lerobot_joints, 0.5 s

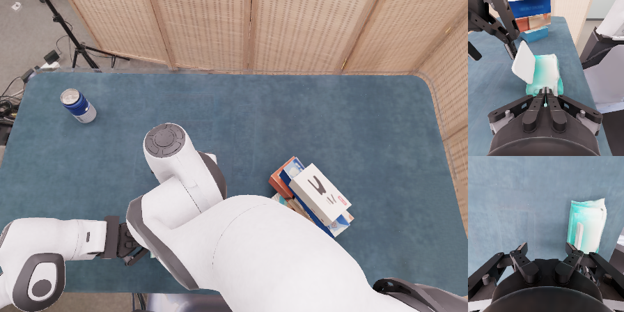R joints 28 25 13 -120 -4 145 78, 435 147 90, -2 6 -100, -98 -19 1, 85. L joints -59 -66 123 -165 56 151 37, 299 205 51, 14 -74 -66, -98 -18 -1, 1. Camera 262 -13 864, 35 5 -94, 13 -99 0
{"right_j1.pos": 28.4, "right_j2.pos": 24.9, "right_j3.pos": 13.4, "right_j4.pos": -120.1, "right_j5.pos": -3.7, "right_j6.pos": 145.4, "right_j7.pos": 77.6, "right_grip.pos": 100, "left_j1.pos": -59.4, "left_j2.pos": -66.1, "left_j3.pos": 122.7, "left_j4.pos": -165.1, "left_j5.pos": 55.7, "left_j6.pos": 150.6, "left_j7.pos": 36.7, "left_grip.pos": 1}

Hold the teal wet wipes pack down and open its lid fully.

{"right_j1.pos": 29.3, "right_j2.pos": 19.6, "right_j3.pos": 15.2, "right_j4.pos": -131.2, "right_j5.pos": -2.4, "right_j6.pos": 152.5, "right_j7.pos": 79.8, "right_grip.pos": 100, "left_j1.pos": -60.5, "left_j2.pos": -66.4, "left_j3.pos": 124.0, "left_j4.pos": -163.8, "left_j5.pos": 56.0, "left_j6.pos": 151.3, "left_j7.pos": 36.5, "left_grip.pos": 0}
